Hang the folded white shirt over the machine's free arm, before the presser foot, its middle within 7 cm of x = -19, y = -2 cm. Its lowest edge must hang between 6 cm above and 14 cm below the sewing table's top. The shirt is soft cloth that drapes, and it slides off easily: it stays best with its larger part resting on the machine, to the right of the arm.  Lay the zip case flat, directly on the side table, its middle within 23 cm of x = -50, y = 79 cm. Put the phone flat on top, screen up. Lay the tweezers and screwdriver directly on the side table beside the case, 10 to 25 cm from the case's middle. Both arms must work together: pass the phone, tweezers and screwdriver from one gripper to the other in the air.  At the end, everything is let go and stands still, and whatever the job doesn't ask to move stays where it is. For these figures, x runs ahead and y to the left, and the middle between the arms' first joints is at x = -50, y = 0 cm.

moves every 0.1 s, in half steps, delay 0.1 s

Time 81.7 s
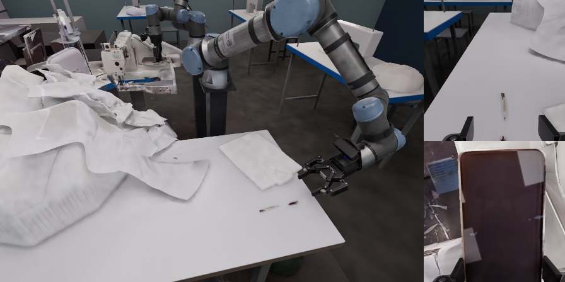C539 R407631635500600500503500600081 L570642367413542474471500596071

hold
R497494501
R492484504500494500490
R487468508500488500490
R482446517500478500490
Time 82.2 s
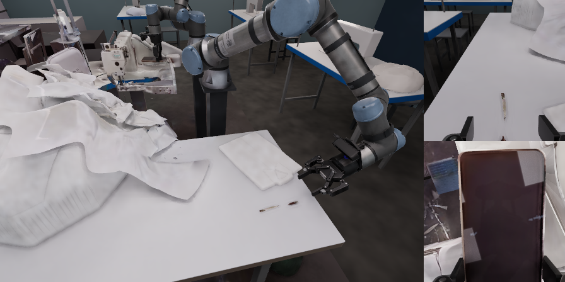C539 R406630635500600500503500600081 L570642367413542474471500596071

R478420528500470500490
R478398541500464500490
R481376555500458500490
R489360570500454500490
R501350585500452500490
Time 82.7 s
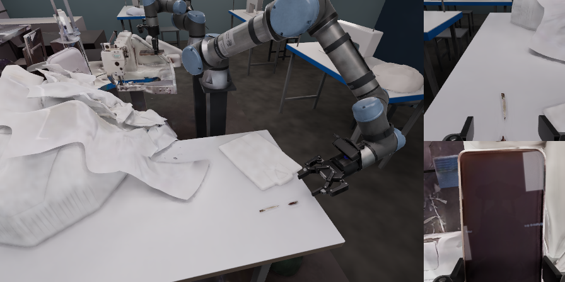C539 R403618639500600500487500599081 L570642367413542474471500596071

R516346596500450500490
R531350601500452500490
R543362603500456500490
R549378597500460500490
R547402584500468500490
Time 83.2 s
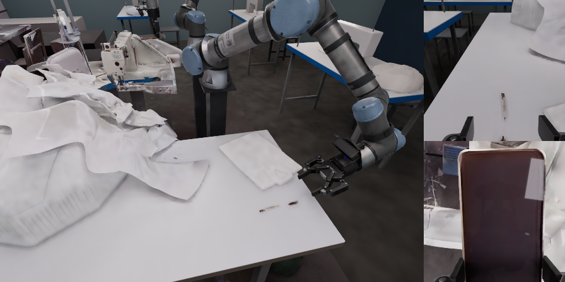C539 R406595653500600500463500593081 L570642367413542474471500596071

R539428564500476500490
R528454541500484500490
R517474525500490500490
R509486511
R502494505
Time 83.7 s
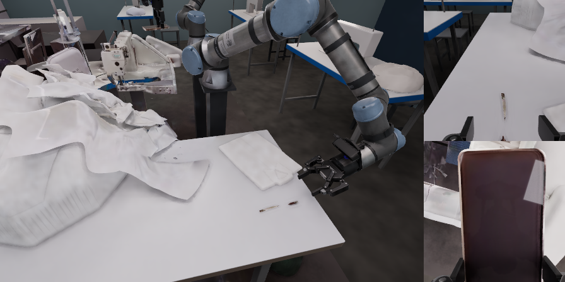C539 R411585662500600500452500588081 L570642367413542474471500596071

hold
hold
hold
hold
L497502503501500498500
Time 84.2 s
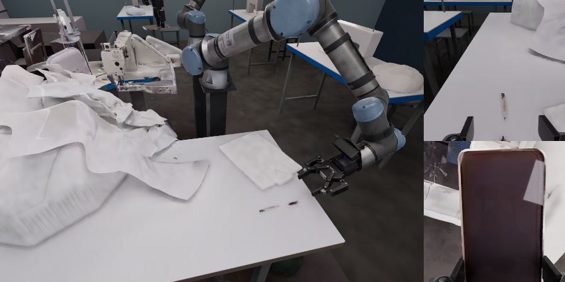C539 R411584662500600500451500587081 L570642367413542474471500596071

L491508508504504493500
L480518516511506487500
L470526526518510479500
L460538537524514468500
L457546546529514459500
L458552555535514448500
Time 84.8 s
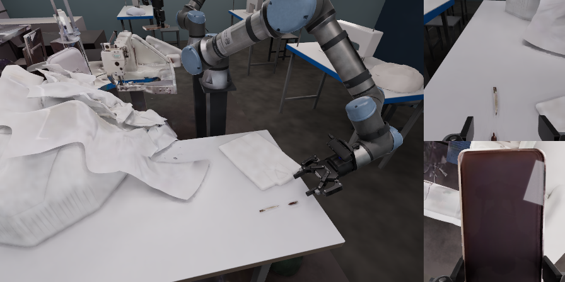C539 R411584662500600500451500587081 L567646370416550480475496597071

L463554559538510439500
L470552562538506431500
L481546561537498424500
L493536559534492419500
L503522554528484417500
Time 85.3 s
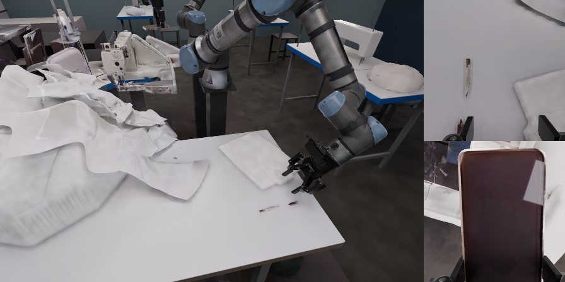C539 R411584662500600500451500587081 L562654379436577497477484596071

L512508551523478415500
L518492546516474417500
L520478541510472421500
L522468535505470430500
L519464530500472439500
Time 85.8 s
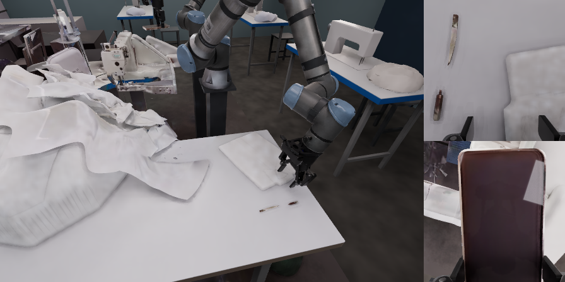C539 R411584662500600500451500587081 L563655387474596503460487591071

L517464525498476451500
L513470519496482463500
L507478511498488476500
L504486506498492487500
L501492503498496493500
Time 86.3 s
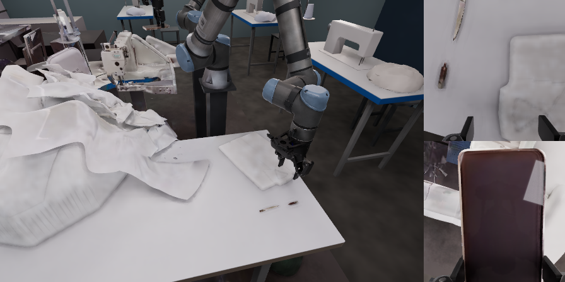C539 R411584662500600500451500587081 L565651390498600501448498586071

L500496500
hold
hold
hold
hold
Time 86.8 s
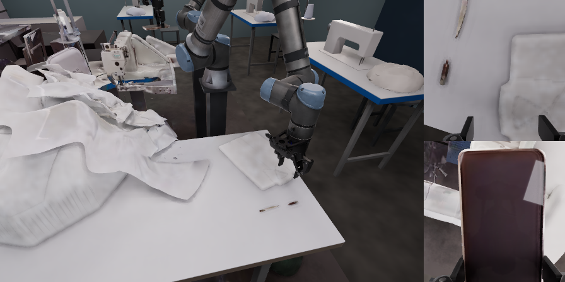C539 R411584662500600500451500587081 L566650390500600500447500585071

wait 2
L501512504
L502522511
L503534516
L504542520
L503546522
L503548522
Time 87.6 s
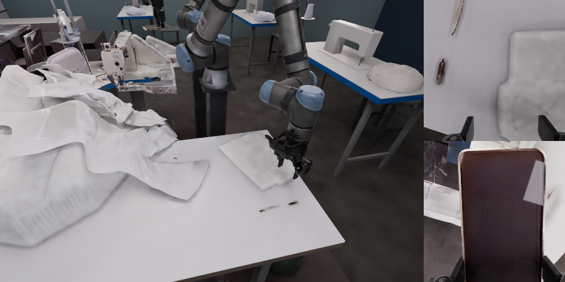C539 R411584662500600500451500587081 L566653392500600500447500585071

L502540520
L500542513
L499542508
L500538506
L499534504
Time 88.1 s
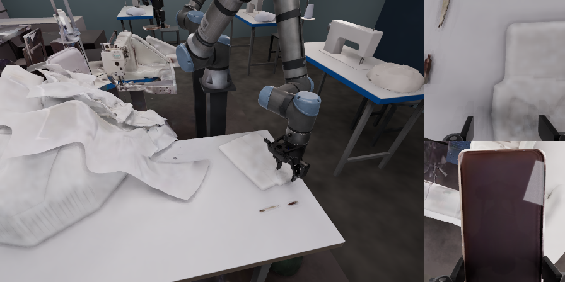C539 R411584662500600500451500587081 L566659394500600500447500585071

L499526504502500501460
L499518502502500501460
L502512501500500500460
L502506501
L502504501500500500460
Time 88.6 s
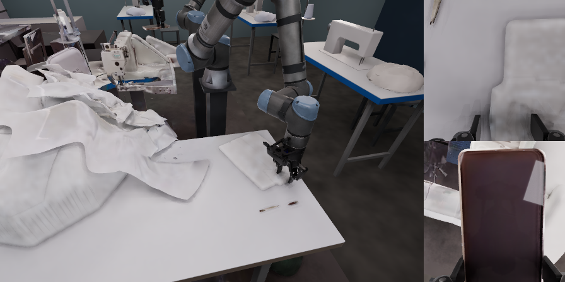C539 R411584662500600500451500587081 L566662394500600500447500585049

L502504501500500500460
L499504502500500500470
L499502502500500500470
L499504504502500501482
L499502504502500501492
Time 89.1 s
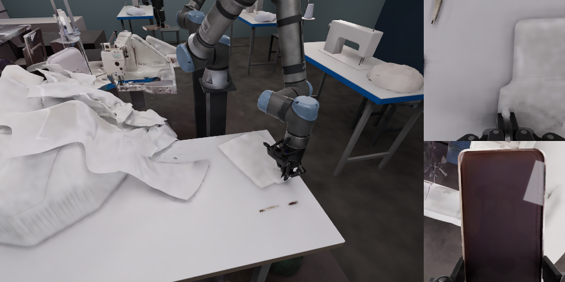C539 R411584662500600500451500587081 L566662394500600500447501585009

L499502502502500501492
L499500502502500501492
hold
hold
hold
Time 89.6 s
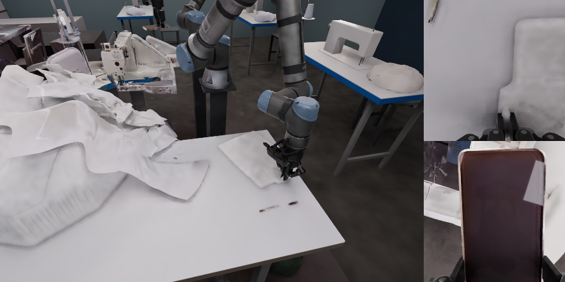C539 R411584662500600500451500587081 L566663394500600501447500585009

hold
L499488497
L499476497
L501470498
L501460498
L500456500
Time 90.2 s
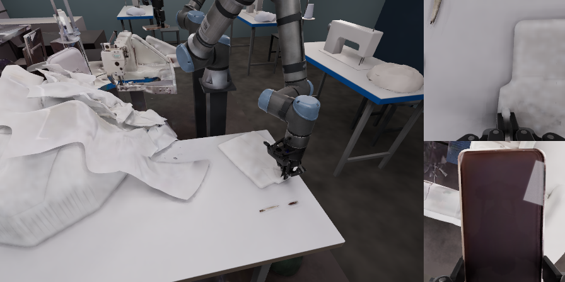C539 R411584662500600500451500587081 L566661394500600501447499585009

L500452500
L500450500
L500448500
L500450500
L500462500
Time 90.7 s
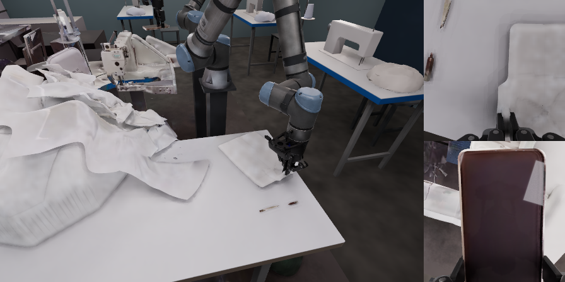C539 R411584662500600500451500587081 L566654394500600501447499585009

L500474500
L500484500
L500490500
L500494500
hold
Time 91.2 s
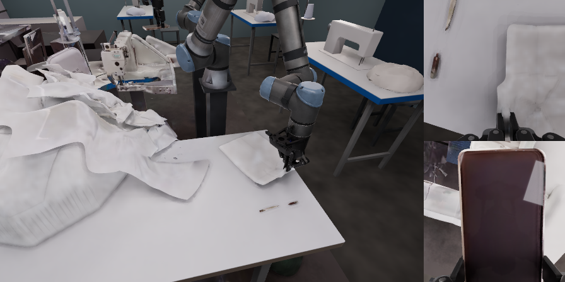C539 R411584662500600500451500587081 L566650394500600501447499585009

hold
hold
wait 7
L498494499
L490468499500502500491
L477430500500504500492
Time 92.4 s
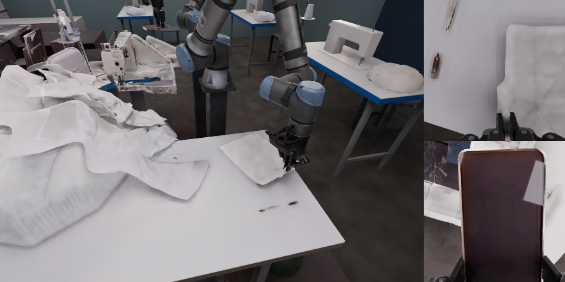C539 R411584662500600500451500587081 L566650394500600501447499585009

L456384504498506499492
L434340513498510499492
L411302525498512499491
L388276542500512500492
L407320538500510500492
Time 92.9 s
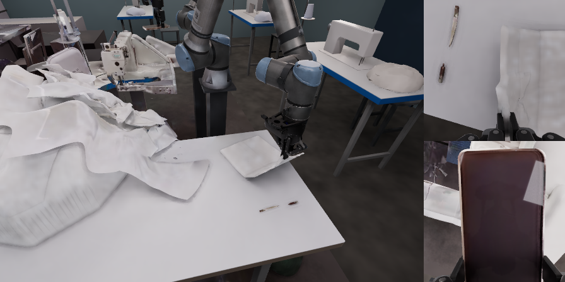C539 R411584662500600500451500587081 L559632395500600500450500587009

L390312557500510500492
L374306578500512500491
L353294604500514500492
L379338588500512500492
L368342607500512500492
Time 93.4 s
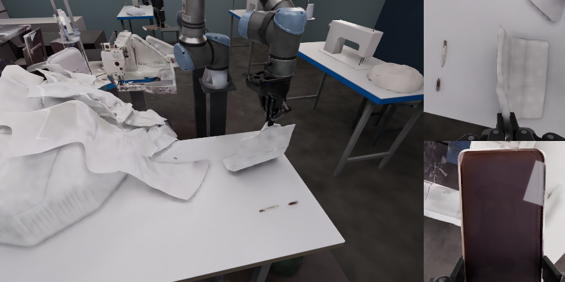C539 R411584662500600500451500587081 L542602405500600500456500590009

L361352624500512500492
L350356643500512500492
L348368655500512500492
L356388656500512500492
L374412645500512500492
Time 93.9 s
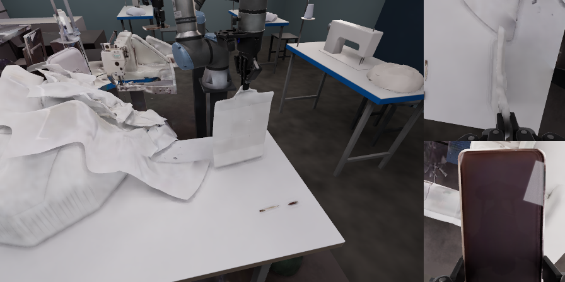C539 R411584662500600500451500587081 L521580423500600500462500592009

L396436625500510500491
L425458595500506500492
L451474564
L471486536
L485492520
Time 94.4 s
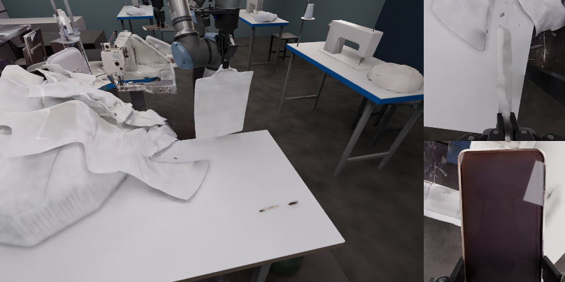C539 R411584662500600500451500587081 L507570440500600500466500594009

L492496510
L496498507
L497500503
hold
hold
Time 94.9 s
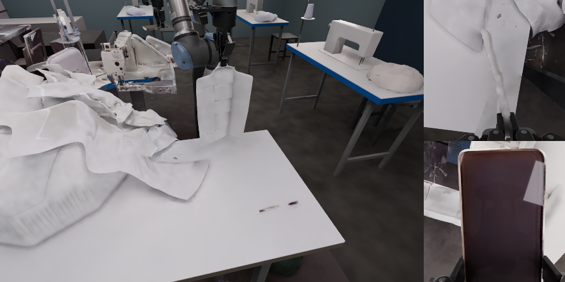C539 R411584662500600500451500587081 L505569442500600500466500594009

hold
L492498499
L470494500500502500492
L437486504500504500491
L399476510500506500492
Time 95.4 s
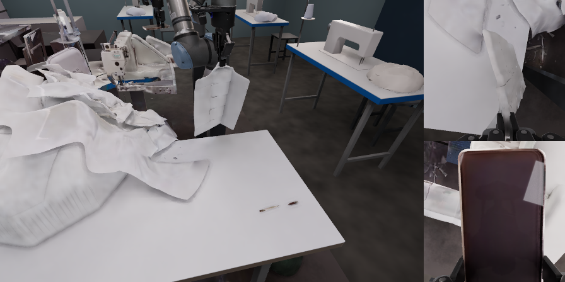C539 R411584662500600500451500587081 L504569442500600500466500594009

L362466521498508499492
L330460539498510499492
L309454559498512499492
L298450585500512500492
L298446609500512500492
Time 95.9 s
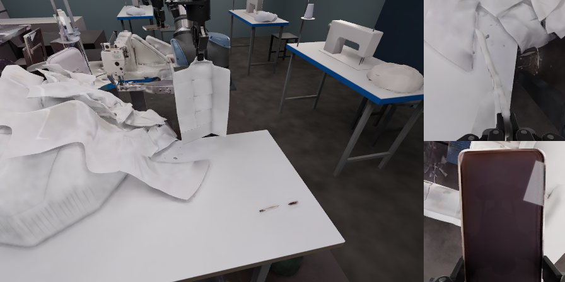C539 R411584662500600500451500587081 L482565446500600500470500595009

L308446629500512500492
L324446643500512500492
L348450647500512500492
L378456642500510500492
L407462623500508500492
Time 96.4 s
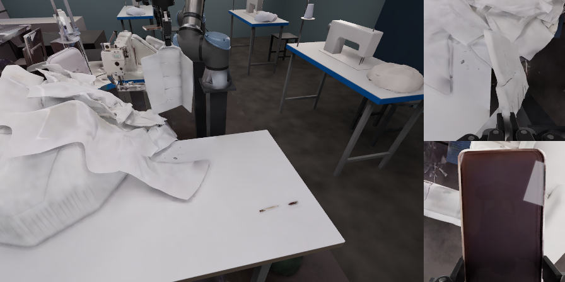C539 R411584662500600500451500587081 L454557465500600500476500597009

L436472594500506500492
L460480560
L478488535
L488492517
L494496506
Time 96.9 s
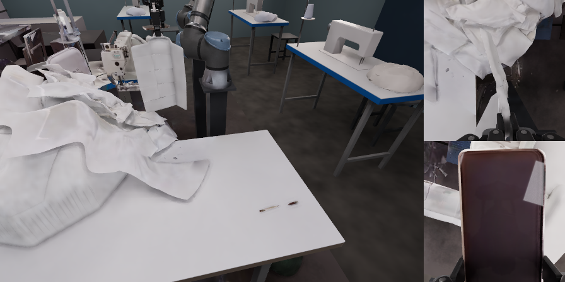C539 R411584662500600500451500587081 L445554478500600501479499598009

L497496501
hold
hold
hold
L495500502
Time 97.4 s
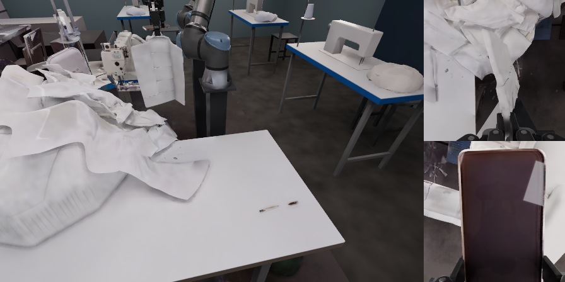C539 R411584662500600500451500587081 L444553479500600501479500598009

L487506514
L470512532
L454522554
L437532578
L428540606
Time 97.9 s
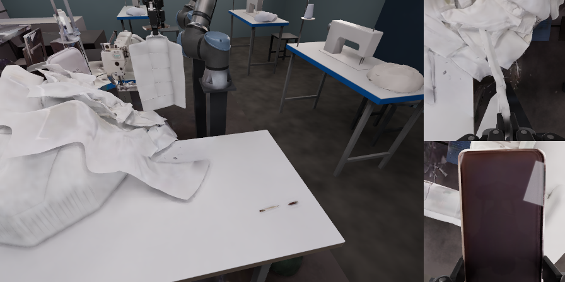C539 R411584662500600500451500587081 L441554482500600500479500598009

L421546632
L421552657
L428556680
L441560698
L457560712
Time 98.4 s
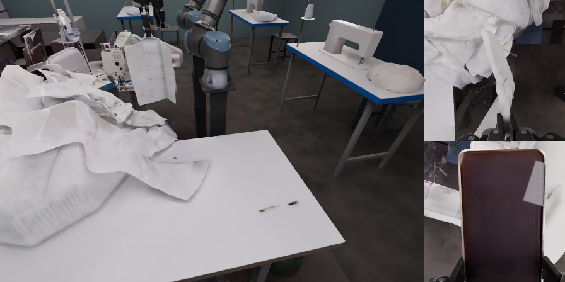C539 R411584662500600500451500587081 L429560502500600500479500598009

L475560715
L495560714
L513556703
L525552686
L534546662
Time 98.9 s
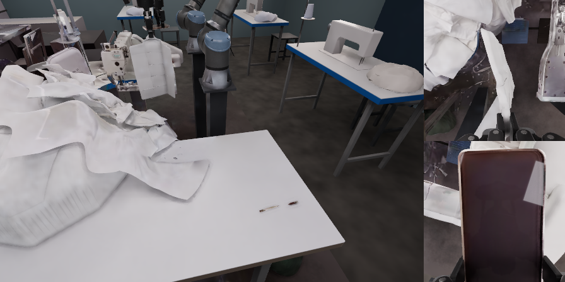C539 R411584662500600500451500587081 L425569534500600500479500598009

L535538632
L531530595
L522520560
L514514534
L509508518
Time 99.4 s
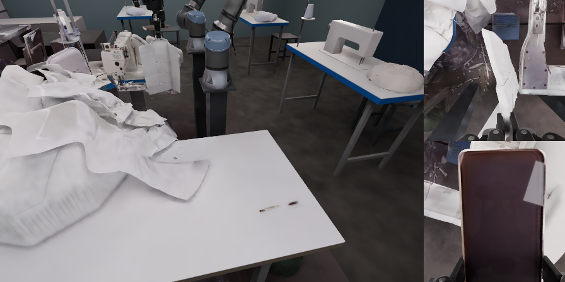C539 R411584662500600500451500587081 L429573552500600500479500598009

L506506508
L503506503
L502504501
L502504501
hold
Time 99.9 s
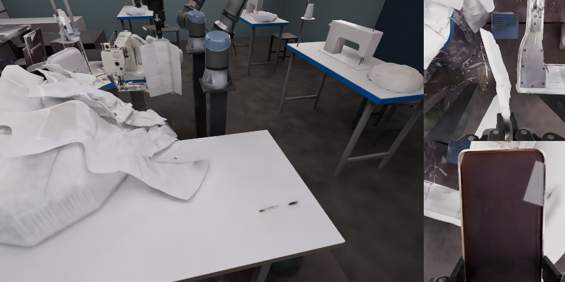C539 R411584662500600500451500587081 L430574554500600500479500598009

hold
hold
hold
hold
hold
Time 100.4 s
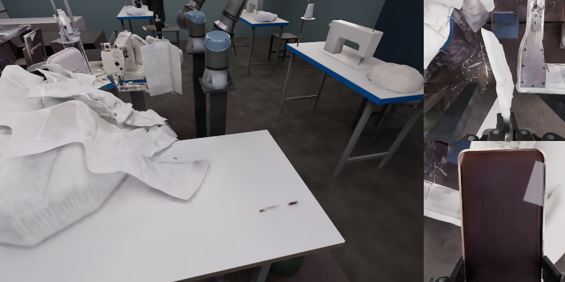C539 R411584662500600500451500587081 L430574554500600500479500598009

hold
hold
hold
hold
hold
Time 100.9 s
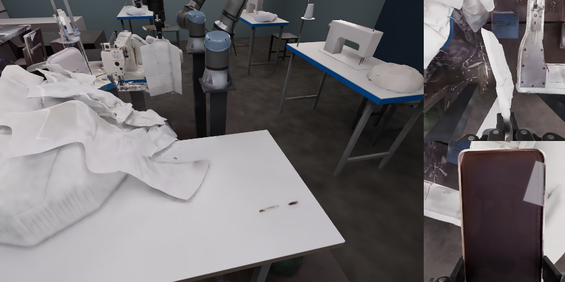C539 R411584662500600500451500587081 L430574554500600500479500598009

hold
hold
hold
hold
hold
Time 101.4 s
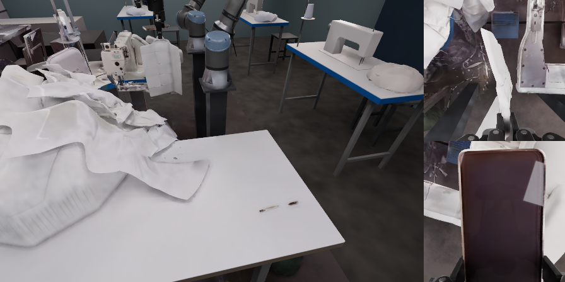C539 R411584662500600500451500587081 L430574554500600500479500598009

hold
hold
hold
hold
hold
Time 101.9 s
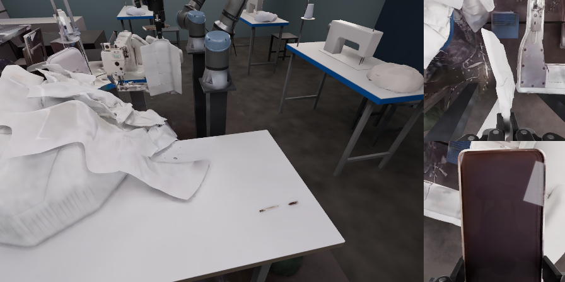C539 R411584662500600500451500587081 L430574554500600500479500598009

hold
hold
hold
hold
hold
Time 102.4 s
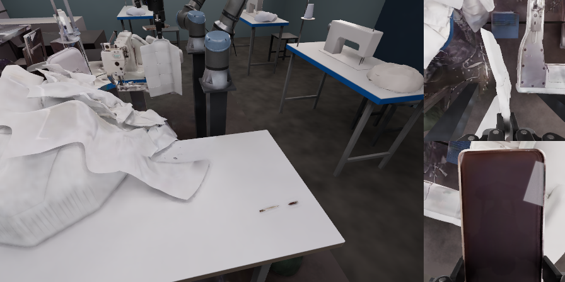C539 R411584662500600500451500587081 L430574554500600500479500598009

hold
hold
hold
hold
hold
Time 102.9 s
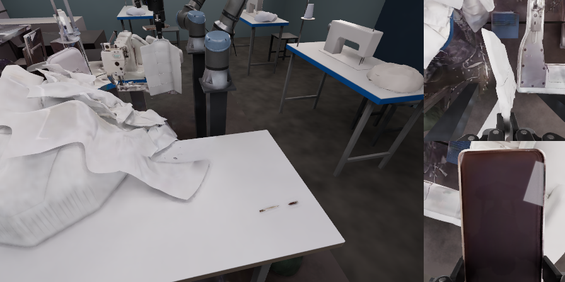C539 R411584662500600500451500587081 L430574554500600500479500598009

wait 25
L494502504
L478508516
L456520536
L429536560
L406558590
L388584623
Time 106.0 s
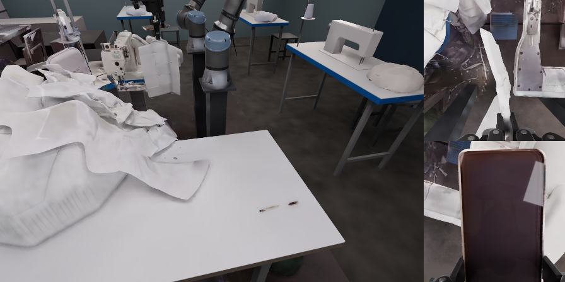C539 R411584662500600500451500587081 L426577558500600500479500598009

L382612654
L385642683
L415618649
L429640666
L446662678
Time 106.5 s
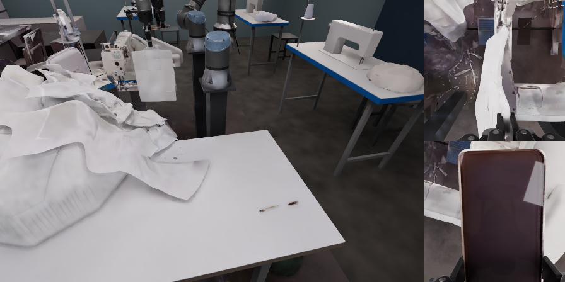C539 R411584662500600500451500587081 L409592579500600500479500598009

L463690696
L478656657
L494668659
L512670652
L522672645
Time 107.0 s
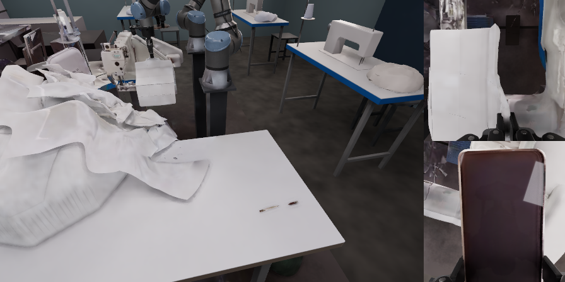C539 R411584662500600500451500587081 L403616604500600500479500598009

L530660629
L530626599
L522586565
L517552537
L508528520
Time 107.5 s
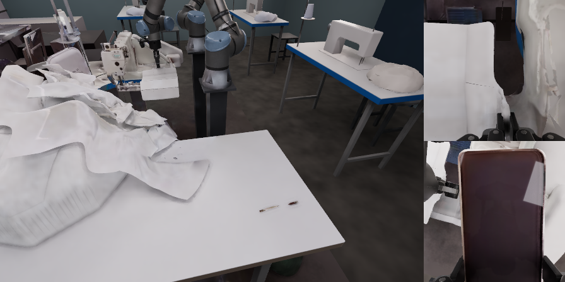C539 R411584662500600500451500587081 L407637621500600500479500598009

L505514510
L502506505
L501504503
hold
hold
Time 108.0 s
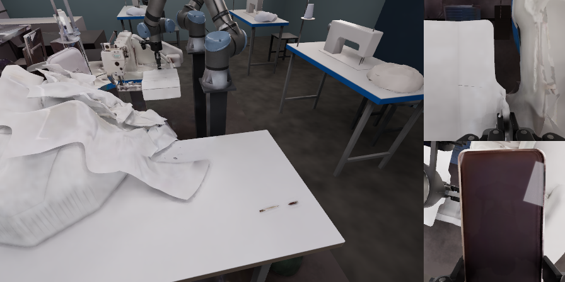C539 R411584662500600500451500587081 L407640623500600500479500598009

hold
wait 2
L500498500500500500540
L500496500500500500540
L500494500500500500540
L500492500500500500540
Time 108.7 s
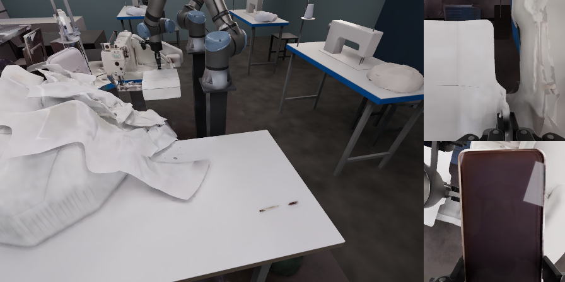C539 R411584662500600500451500587081 L408640623500600500479500598015

L500492500500500500540
L498492499499500502540
L498494499499500502539
L498494499499500502539
L500496500500500500528
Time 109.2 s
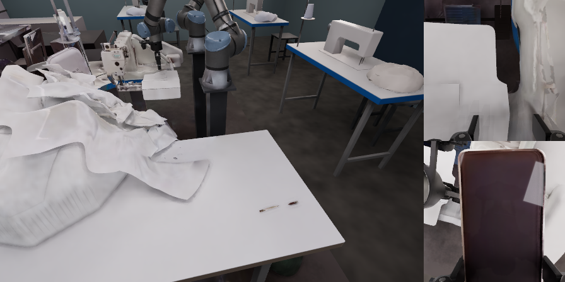C539 R411584662500600500451500587081 L408639623500600500479500598067

L500496500500500500514
hold
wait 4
L492490493500498500500
L473454474500490500500
L448400442498478499500
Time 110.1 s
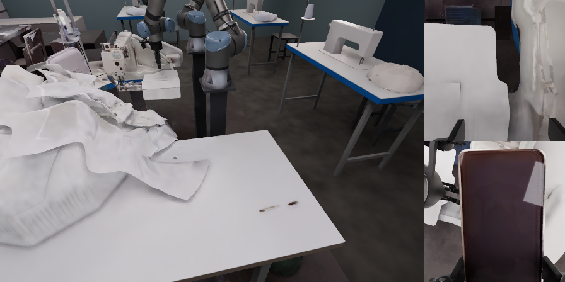C539 R411584662500600500451500587081 L407638623500600500479500598088

L424340400498466499500
L413282358498452499500
L430316377498460499500
L442288349498454499500
L461268324498448499500
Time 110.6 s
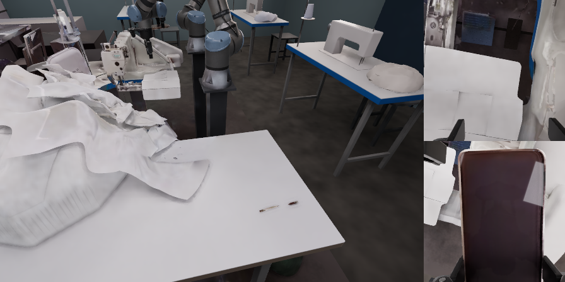C539 R411584662500600500451500587081 L397616609501600499463501593088

L475312356497458501500
L495294336497452501500
L516292330497450501500
L519338363498462499500
L534340364498460499500
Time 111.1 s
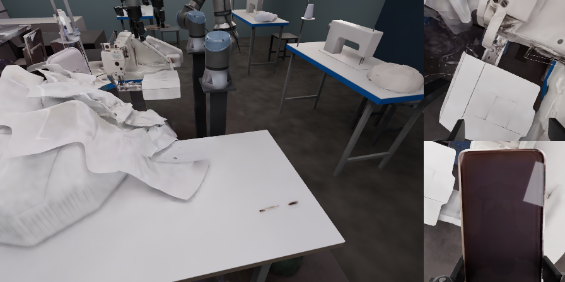C539 R411584662500600500451500587081 L394585585501600499441502581088

L543360380498464499500
L542386402500470500500
L532420431500480500500
L521452458500488500500
L512476479500494500500
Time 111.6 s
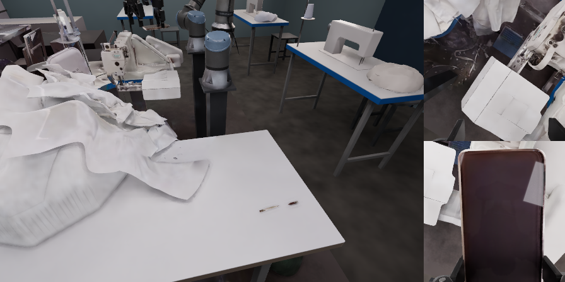C539 R411584662500600500451500587081 L399565569501600498429502570088

L506488489
L502496494
hold
hold
hold
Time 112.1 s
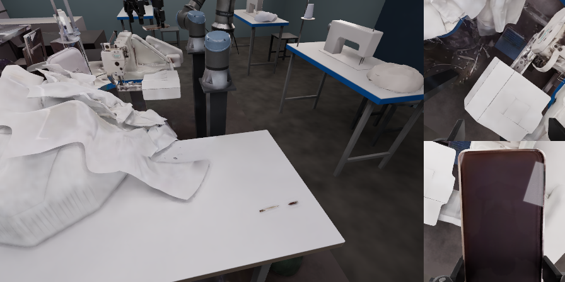C539 R411584662500600500451500587081 L400563566501600498427502569088

L491498501
L470494502500496500500
L437486504500494500500
L397478505500490500500
L355474503500486500500
L315474502500482500500
L282478500500478500500
